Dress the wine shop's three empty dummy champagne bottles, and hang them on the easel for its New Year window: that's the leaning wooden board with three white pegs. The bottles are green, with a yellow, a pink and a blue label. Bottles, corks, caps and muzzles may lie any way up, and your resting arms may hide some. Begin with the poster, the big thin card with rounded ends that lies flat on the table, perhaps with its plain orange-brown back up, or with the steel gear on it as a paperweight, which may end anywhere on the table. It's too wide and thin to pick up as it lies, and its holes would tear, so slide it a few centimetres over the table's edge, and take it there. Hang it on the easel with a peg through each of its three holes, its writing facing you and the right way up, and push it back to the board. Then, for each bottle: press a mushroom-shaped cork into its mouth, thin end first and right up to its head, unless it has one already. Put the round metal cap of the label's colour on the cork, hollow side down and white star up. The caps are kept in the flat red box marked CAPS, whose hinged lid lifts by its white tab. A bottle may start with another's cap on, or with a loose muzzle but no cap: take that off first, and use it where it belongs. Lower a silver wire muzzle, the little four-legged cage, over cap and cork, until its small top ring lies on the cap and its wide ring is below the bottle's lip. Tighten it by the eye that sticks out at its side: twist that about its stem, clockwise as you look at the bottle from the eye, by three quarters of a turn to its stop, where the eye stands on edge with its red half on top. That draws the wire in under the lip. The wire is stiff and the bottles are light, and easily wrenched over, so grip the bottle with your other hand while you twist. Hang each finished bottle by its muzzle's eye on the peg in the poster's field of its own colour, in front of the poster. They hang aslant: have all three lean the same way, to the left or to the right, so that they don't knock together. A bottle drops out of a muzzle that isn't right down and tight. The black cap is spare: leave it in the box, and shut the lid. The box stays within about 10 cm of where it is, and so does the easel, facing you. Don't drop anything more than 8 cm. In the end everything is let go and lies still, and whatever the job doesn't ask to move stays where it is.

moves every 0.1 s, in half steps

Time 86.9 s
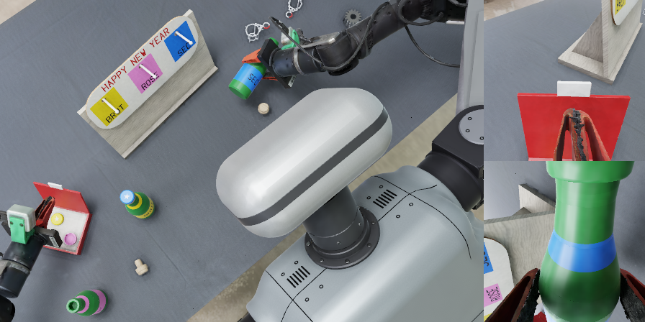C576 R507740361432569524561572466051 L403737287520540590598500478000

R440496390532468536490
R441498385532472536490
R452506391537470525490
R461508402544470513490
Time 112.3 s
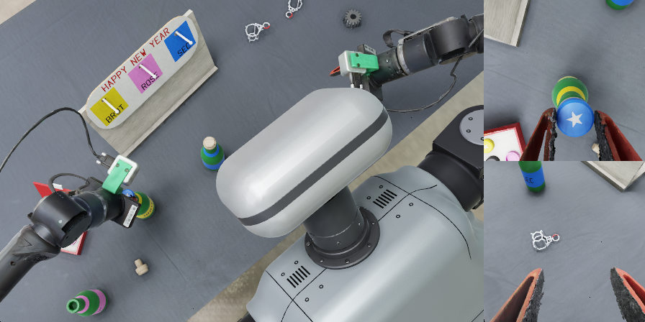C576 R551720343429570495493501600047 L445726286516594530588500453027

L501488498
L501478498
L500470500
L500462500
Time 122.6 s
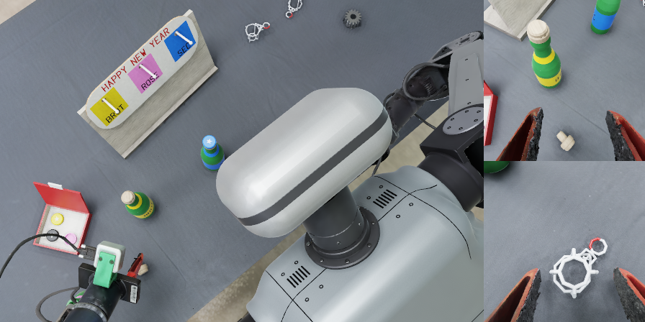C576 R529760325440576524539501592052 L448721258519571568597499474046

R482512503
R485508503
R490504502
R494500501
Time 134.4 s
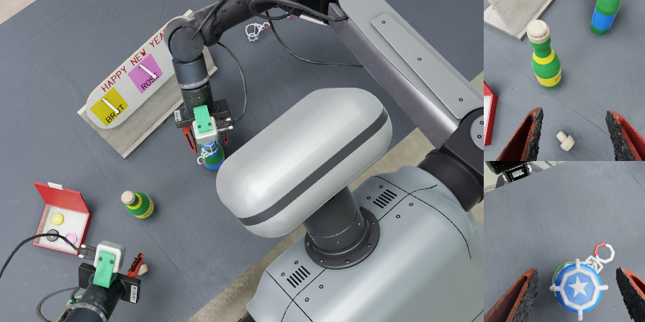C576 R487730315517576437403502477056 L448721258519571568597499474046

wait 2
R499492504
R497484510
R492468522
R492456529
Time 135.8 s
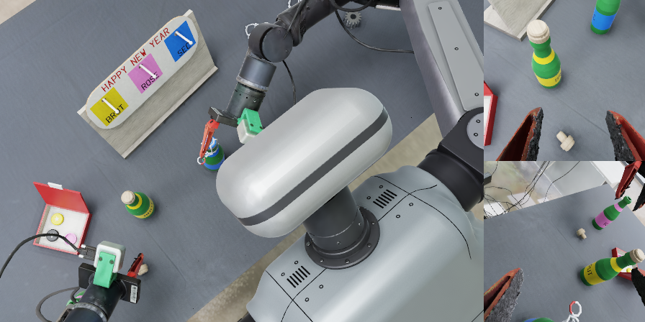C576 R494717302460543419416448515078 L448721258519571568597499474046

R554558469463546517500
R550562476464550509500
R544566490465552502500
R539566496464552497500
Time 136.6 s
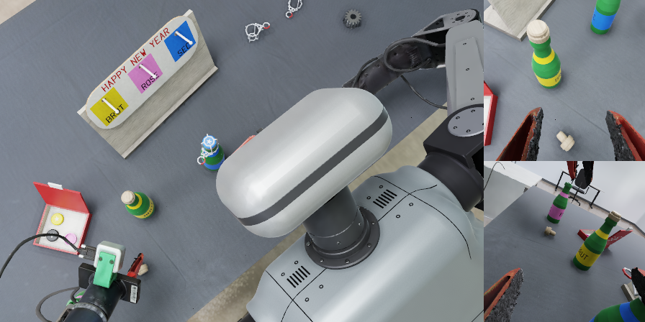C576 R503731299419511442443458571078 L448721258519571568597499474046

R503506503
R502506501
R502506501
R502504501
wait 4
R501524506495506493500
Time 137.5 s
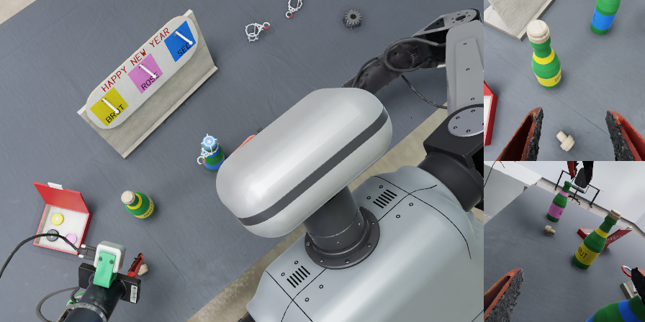C576 R503732300419512443444458571078 L448721258519571568597499474046

R501524506495506493500
R501514498495502496500
R501500496
hold
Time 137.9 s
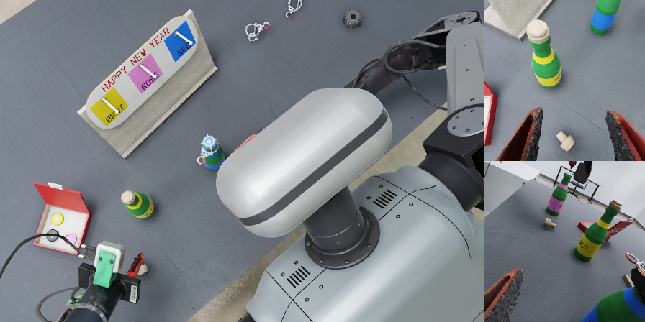C576 R503735301418513444444460572078 L448721258519571568597499474046

R501498496
R500498497
hold
hold
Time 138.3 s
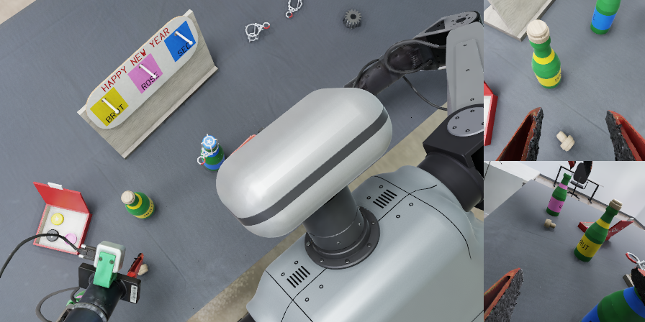C576 R503735301418513444444460573078 L448721258519571568597499474046

hold
R497502500493512499500
R496504502484524500500
R498526509475538495500
R499542517467548493500
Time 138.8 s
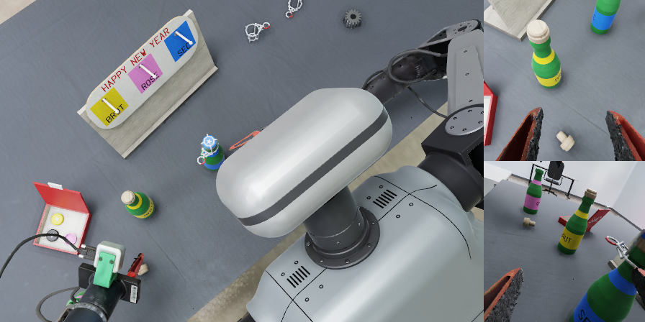C576 R502737305408507462462469587078 L448721258519571568597499474046

R505546517468550495500
R507546513470550496500
R510540510469550493500
R509536508469550493500
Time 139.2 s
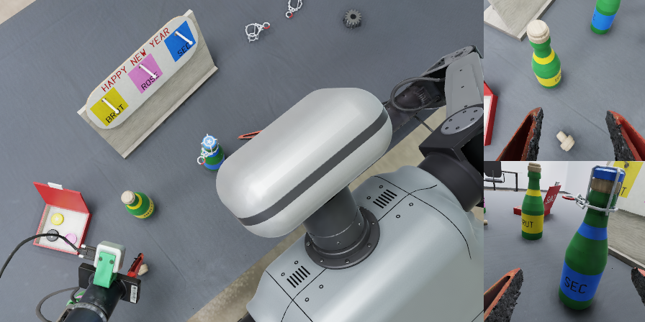C576 R503745312400506499498488599078 L448721258519571568597499474046

R507526501474544494500
R503518493477538497500
R499506489486520499500
R497500485493504499500
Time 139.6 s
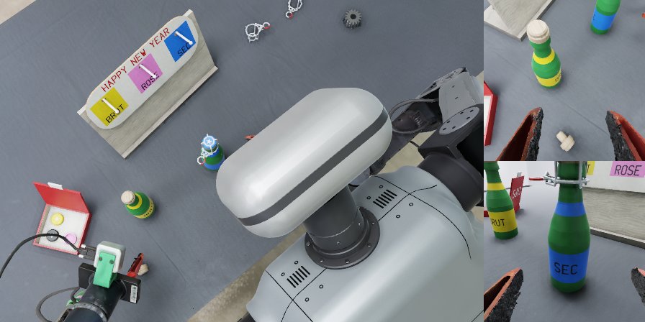C576 R504748313402509519519500598078 L448721258519571568597499474046

R498498493
hold
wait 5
R477502502
R458504507
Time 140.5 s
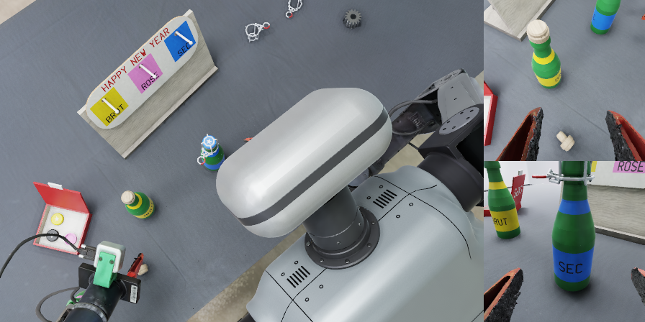C576 R503749312402511519519502598078 L448721258519571568597499474046

R443500510
R437496514
R439496512502498504500
R441496512
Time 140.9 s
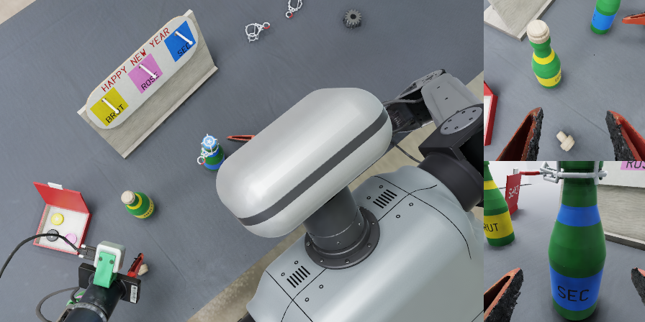C576 R492750314402511519519502598078 L448721258519571568597499474046

R448496510
R454496506
R463496504
R471496504
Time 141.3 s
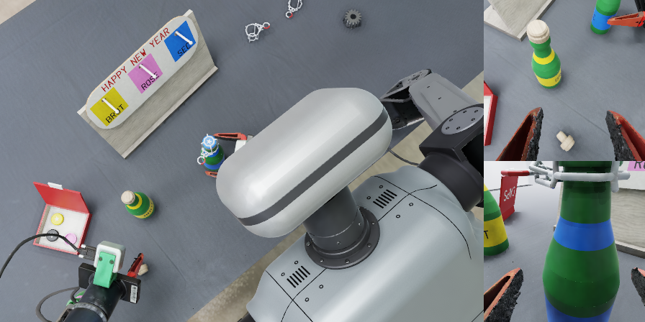C576 R485751315402510519519501598078 L448721258519571568597499474046

R482496503
R490496502
R496498502502498501460
R497498503502498501460
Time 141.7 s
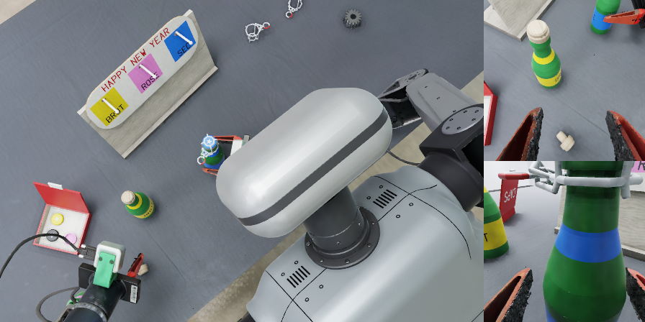C576 R483750315402510518519501598057 L448721258519571568597499474046

R497498503502500501460
R499498502500500500460
R499500502500500500460
R499498502502500501460
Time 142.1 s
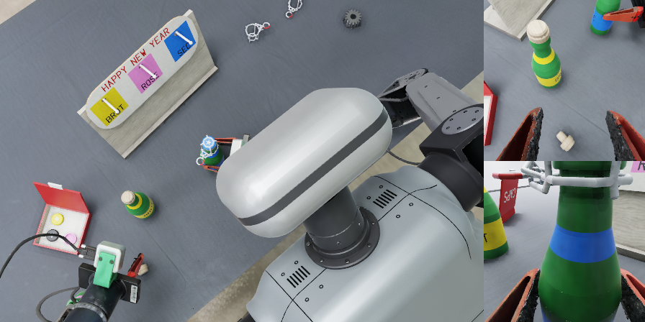C576 R483750316402510518519501598051 L448721258519571568597499474046

hold
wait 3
R500488500 L514498524501492486476
R500476500 L528496548504484470476
R506468499 L544492572507484459487
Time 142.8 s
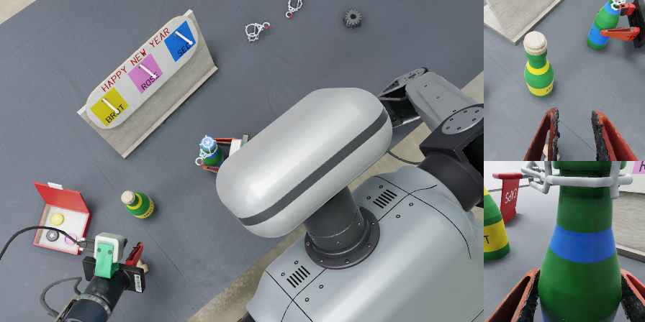C576 R483749315402510518518502598051 L451720263522568570598488481024

R513466500499500504490 L550494582506482451500
R531466500497498507490 L553492587503482448500
R548466501498498509490 L555492588502482447500
R555462511492498509490 L555488591500484449500
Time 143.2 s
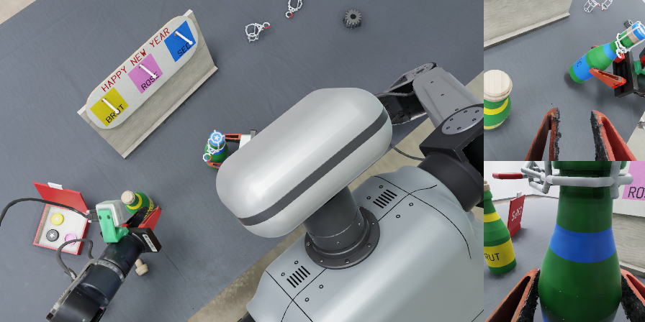C576 R488740315401504517517505598051 L461718281534555576586448500023

R556462520484494510490 L556488589498484449500
R538478549482500509490 L557488595496484448500
R518494574483506505490 L559488599495486449500
R500502582489506504490 L558490604495486449500
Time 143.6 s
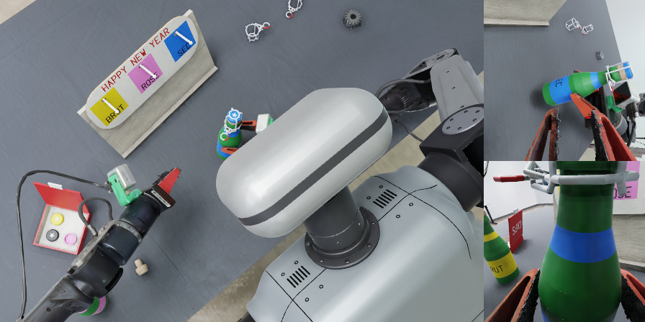C576 R494738323401502517517522596051 L471716299542544579557419515023

R493504582493506505490 L558494604498488449500
R486506574499504504490 L555504604498490452500
R480506566500502503490 L554512601496492451500
R478504552 L549512586497494459500
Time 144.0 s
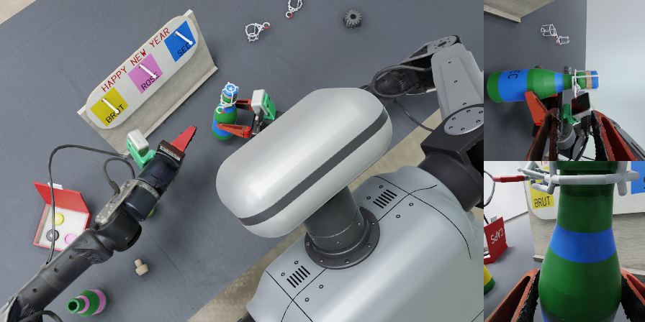C576 R491741337402501519519527595051 L480717319547531583524405522023

R482502542 L543512571498496467500
R489498520 L527508540500500482500
R495494506 L511504514
R498494499
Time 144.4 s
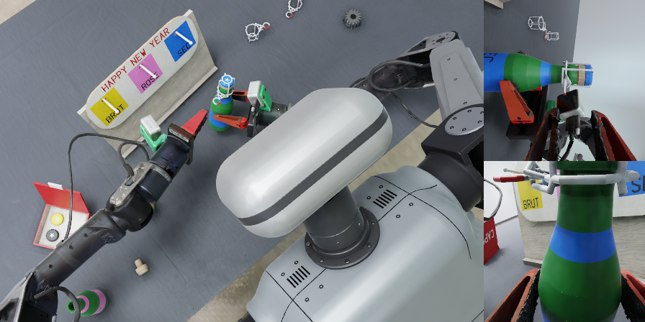C576 R490742341402501520519526595051 L485717326550525583512403522023

R500494500
R500494500
R500496500
hold
hold
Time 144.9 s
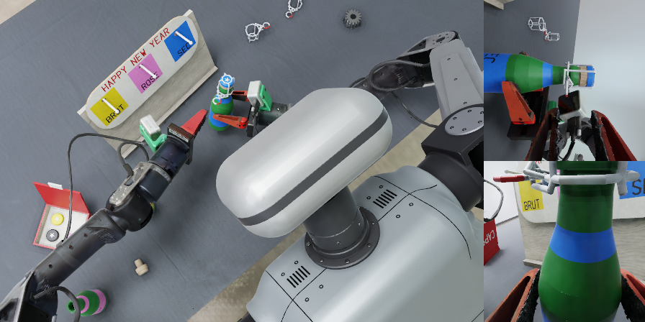C576 R489741341402500519519525595051 L485717326550525583512403522023

hold
L508508512500498503500
L517514524
L524516530500496500500
L526516531500496500500
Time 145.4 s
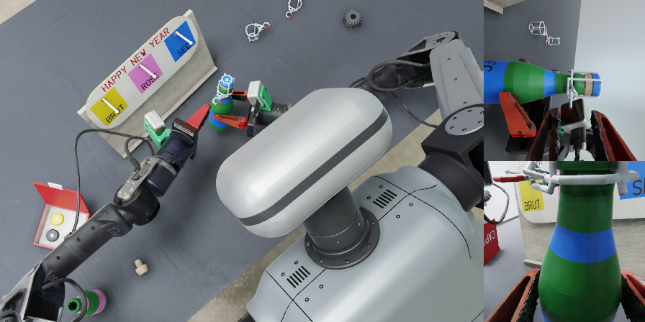C576 R489741341402500519519525595051 L486719330548526584513403522023

L523512526
L519508524
L513506519
L509506515
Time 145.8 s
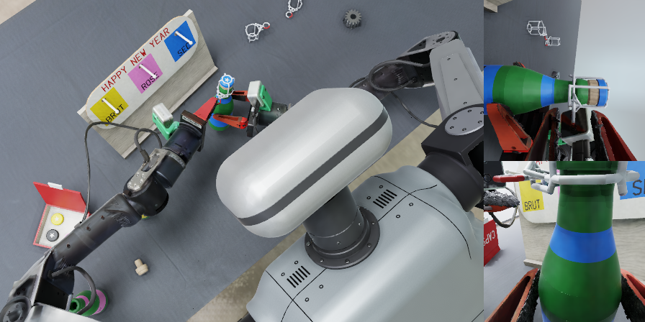C576 R489741341402500519519525595051 L489721335547526584513403522023

L507506511
L505504509
L505502507
L503502503
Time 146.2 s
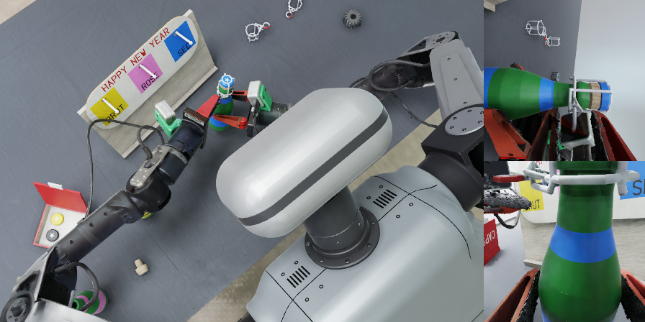C576 R489741341402500519519525595051 L490722336547526584513403522023

hold
hold
hold
L499502502500498500478
L500502500500500500478
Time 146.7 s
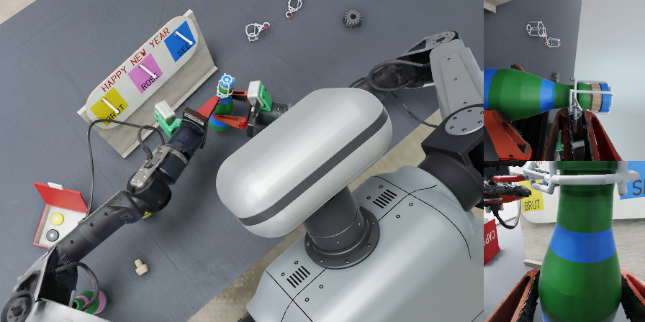C576 R489741341402500519519525595051 L490722336547526584513403522010

L500500500500500500491
L500500500
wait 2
L500500500519512536499
L502500501540522574499
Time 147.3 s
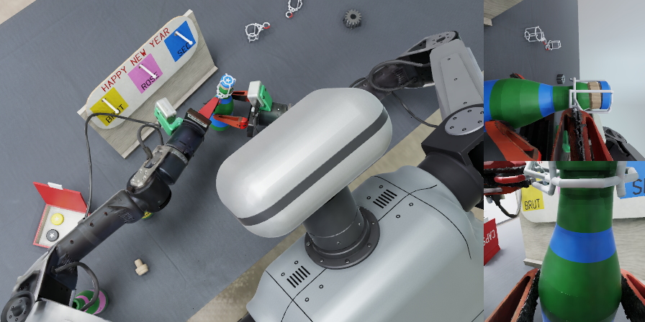C576 R490741341402500519519525595051 L490722336547526584534406510002

L500500500544526582499
L501502498544526582499
L498502499544524582499
L498502499544524582499
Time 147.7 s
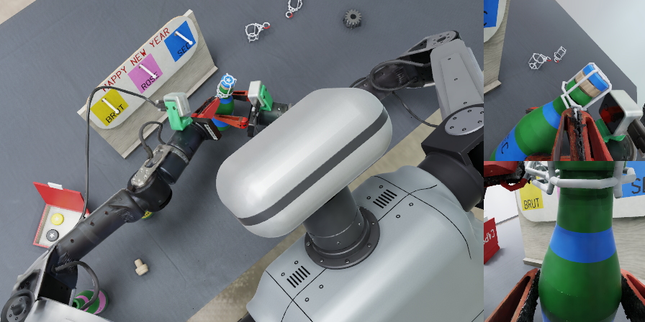C576 R490741341402500519519525595051 L490722337547526584581449471002

L500504497544524582499
L500504497544524582499
L498506499544524582499
L498506499544524582499
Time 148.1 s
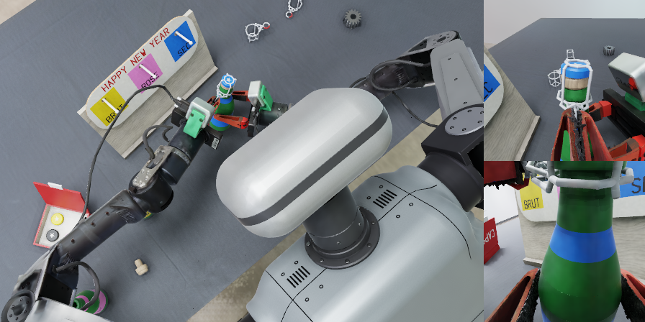C576 R490742341402500519519525595051 L489722337547526584586510449002

L500506497544524582499
L500506497544524582499
L498506499542524581499
L498506499544524582499
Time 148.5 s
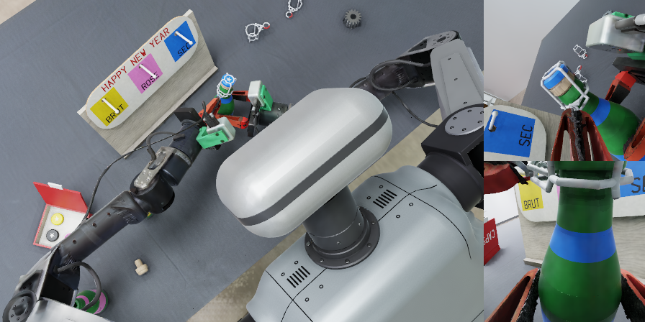C576 R490741341402500519519526595051 L489722337547526585540579453002

L497506497544524582499
L496506499544524582499
L496506499544524582499
L496506499544524582499
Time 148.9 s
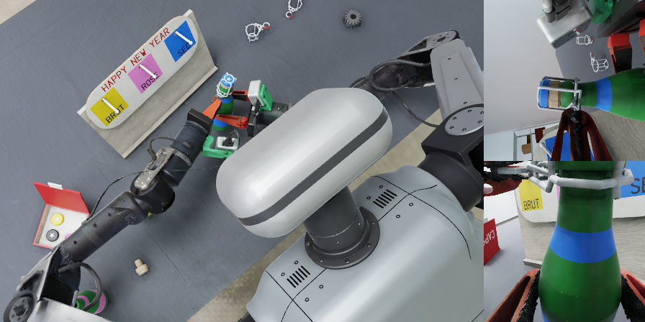C576 R490741342402500519519526595051 L489721337546526585475596484002

L497506500544524582499
L497504500544524582499
L494504501544524582499
L494504501544524582499
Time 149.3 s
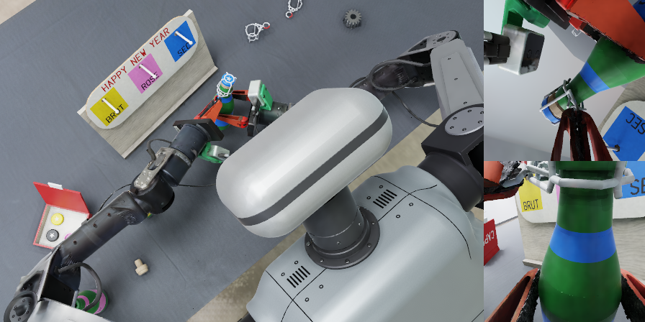C576 R490741342402500520519525595051 L490721337546526585424561523002

L496504499546526583499
L497502500546526583499
L496502502545524581499
L497502500544524582499
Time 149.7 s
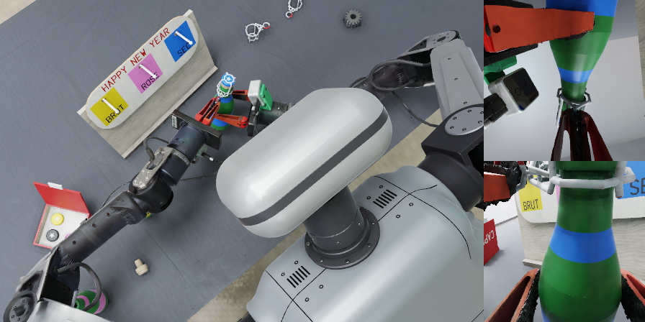C576 R490741342402500520519525595051 L490721337546525585413492549002

L496502499525514546499
L497500500504502508499
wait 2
L496500502
L496500499
L497500500
hold
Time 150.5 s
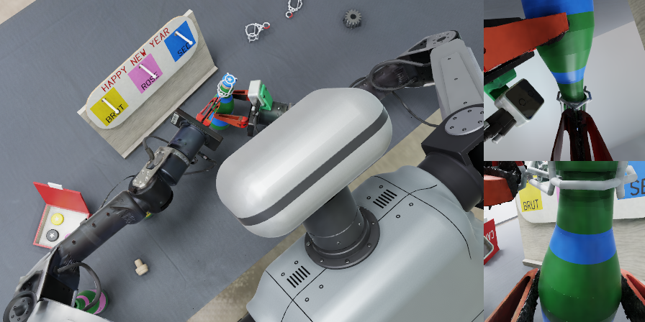C576 R490741342402500520519525595051 L491721337547525585417479552002

L499500502500500500521
L497502500500500500521
L498502499500500500514
hold
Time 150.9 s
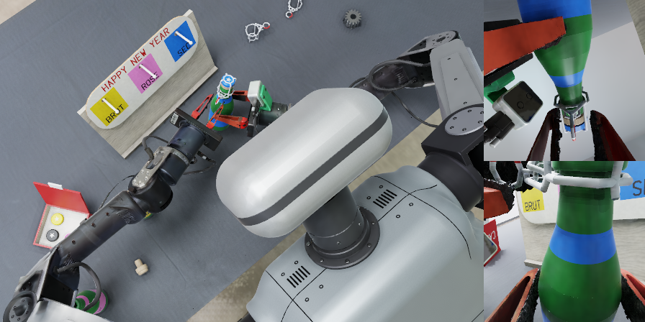C576 R489741341402500519519525595051 L490721337546526585417479552022

R502502504
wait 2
L496496492
L493494487
L486492476
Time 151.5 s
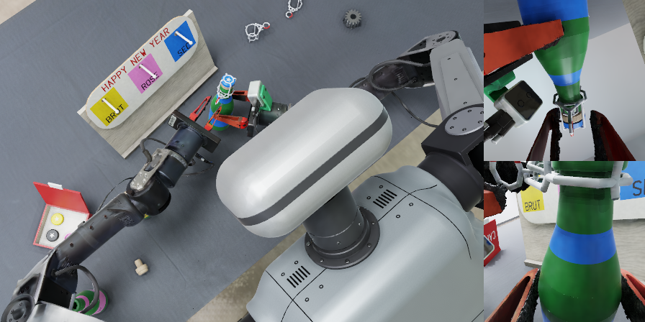C576 R489741341402500519519525595051 L489721336546526585417479551022

L484490469
L481490464
L481488464
L488492477
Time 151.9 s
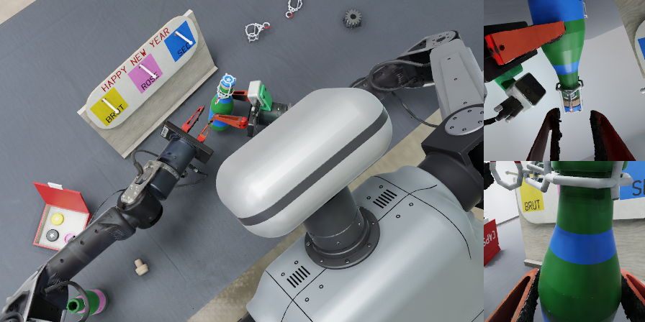C576 R489741341402500519519525595051 L485719329546526585417479551022

L495496491
hold
L506496499
L506496499
L506496499
L503498500
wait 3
R499498502497502500490 L490496484487494484500
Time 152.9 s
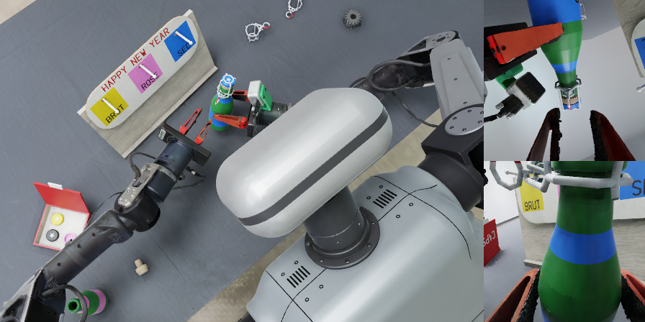C576 R489741341402500519519526595051 L485719328546526585416482551022

R500498503 L478492470477486468500
R501494506496502499490 L464490458469480462500
R501492508494504501490 L457492455465476461500
R502488510494504501490 L455490453466474459500
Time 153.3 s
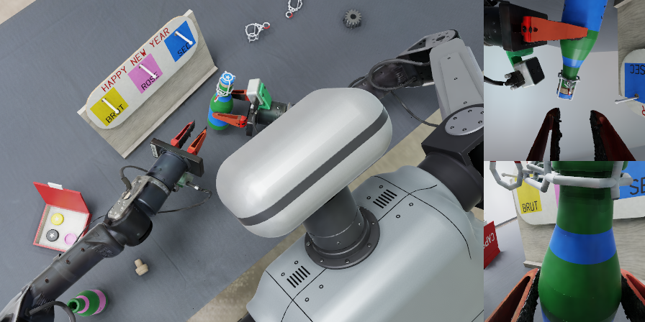C576 R489741342402501520520528594051 L481717322544531584410514542022

R502492510493504499490 L457490452466474459500
R503490513493506499490 L457492452466472459500
R501490514494506501490 L457492455468472461500
R501488514493506499490 L460494454469470459500
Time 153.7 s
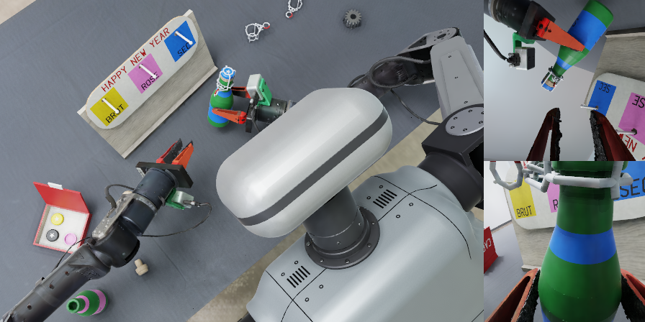C576 R489739344403502523523532592051 L474715313540538583416550518022

R503490515493508499490 L460496454469468459500
R503488515492508501490 L461498453470470460500
R503488515490506500490 L460498454470470460500
R502488517490506500490 L463500454470468460500
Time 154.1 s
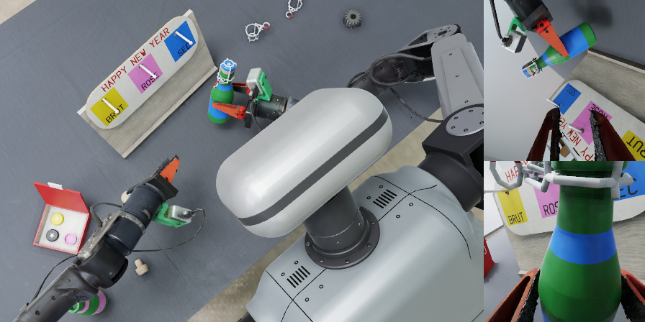C576 R490738347404505528528539588051 L467714303536545582439578484022

R502486520492508501490 L466500457472466459500
R500488518493508499490 L467504458472466459500
R499488517491508498490 L467506458472466459500
R496486517491508498490 L468506456474466459500
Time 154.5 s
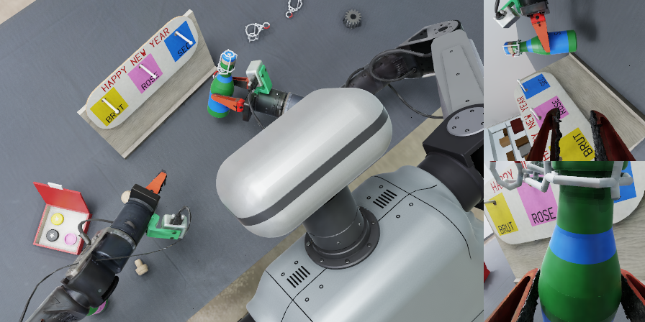C576 R490736350406509533533544583051 L462715295532551580474586456022

R496486517492506501490 L468506456474466459500
R495486516493506499490 L471508456474464459500
R493490518491508498490 L474508456474464459500
R490488515493506499490 L475508454476464460500
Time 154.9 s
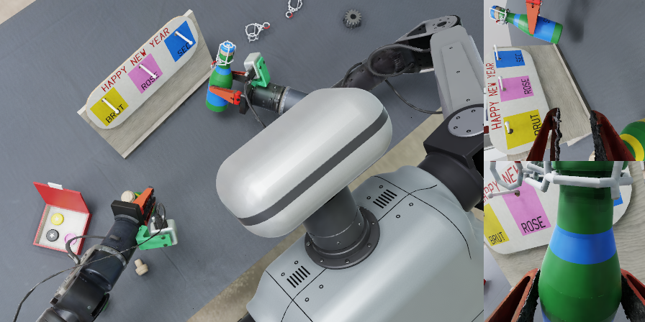C576 R489735354408512537538548579051 L457716286529556578514578439022

R489488514494506498490 L475508454476462460500
R487490513494506498490 L477510453476462460500
R485488509496504499490 L479510452476462460500
R483490505496502499490 L478510451475460461500
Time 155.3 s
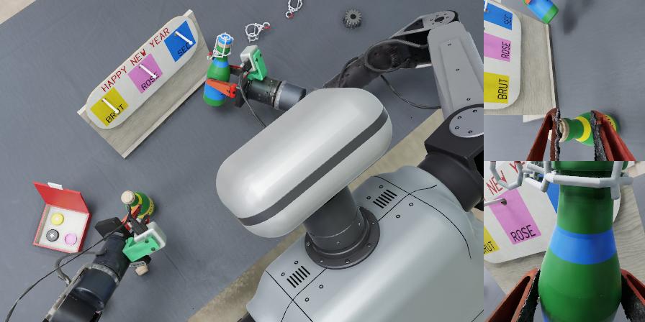C576 R487734357410516540542550575051 L454718277526560576552557437022

R485492506496502499490 L481508451475460461500
R486492504 L481508451476458463500
R488494506498502499490 L479510450475458464500
R488496506497504497490 L480510448475458464500
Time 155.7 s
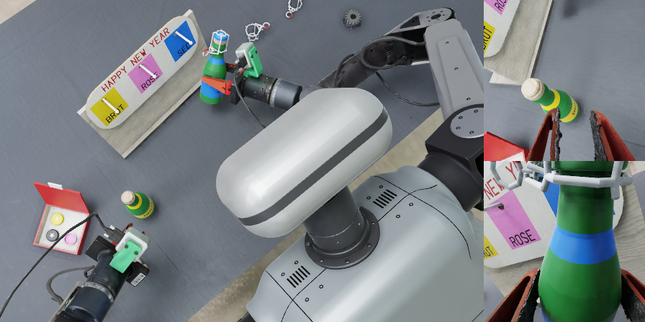C576 R486733358410518540543552574051 L452719269523565573579531447022

R488494506 L480510448475456464500
R487494503 L482508452478460467500
R489498501498500499490 L483508455480462471500
R493500499 L487506471487476484500
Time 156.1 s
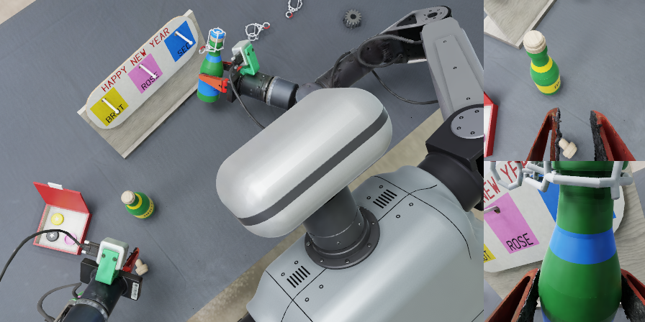C576 R484733359411519541545552572051 L449720260520570569595502470022

R496496499 L494504488495492496500
L499502494
L500502497
L500502497
hold
R487504507
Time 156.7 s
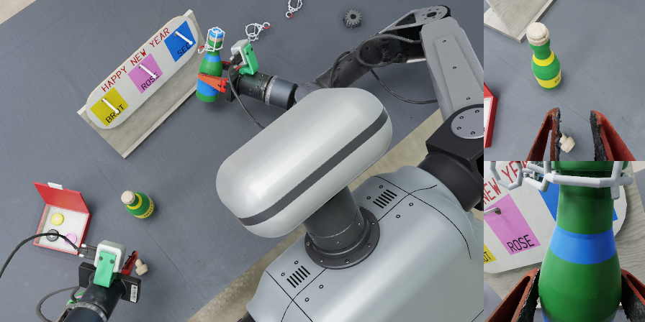C576 R483733359411520541545552572051 L448721259519571568596500473022

R475506515
R475504515
R481500508
R490500502
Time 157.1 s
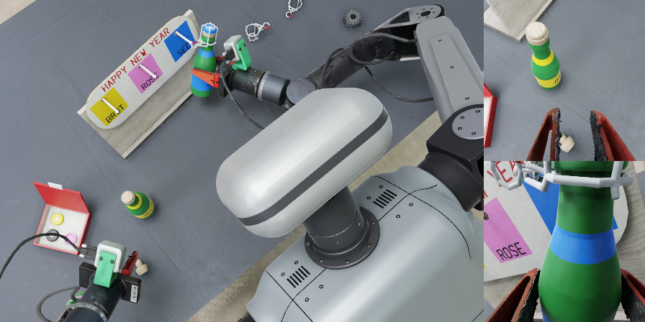C576 R480734363411519542546551573051 L449721259519571568596499473022

R496500499
hold
hold
R497500500
R495500503
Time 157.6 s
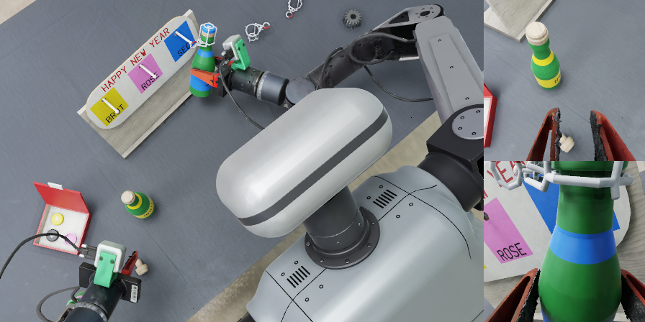C576 R479734363411519542545552573051 L449721259519571568596499473022

R493502505
R492502506
R491502505
R491502505
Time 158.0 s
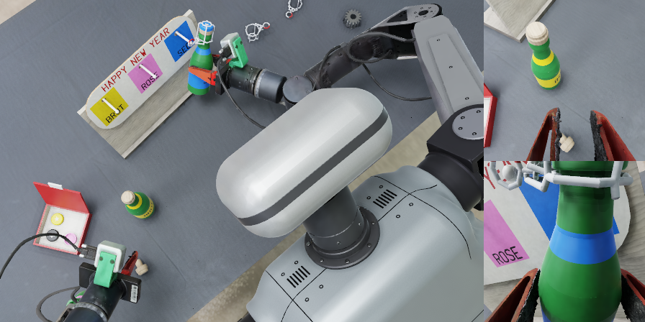C576 R478735364411519542545552573051 L449721259519571568596499473022

R491502505
R489504507
R490504510
R487504510
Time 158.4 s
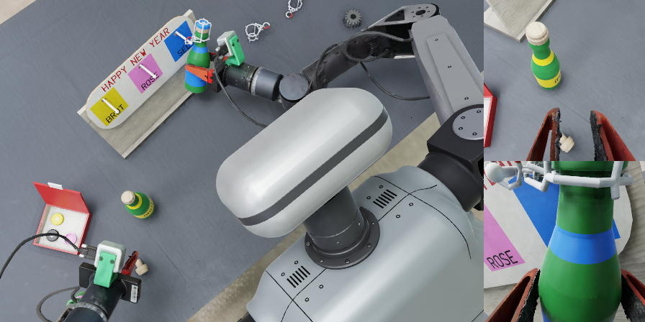C576 R476735366411520542545552573051 L449721259519571568596499473022

R489506507
R492506504
R498508499
R501508496
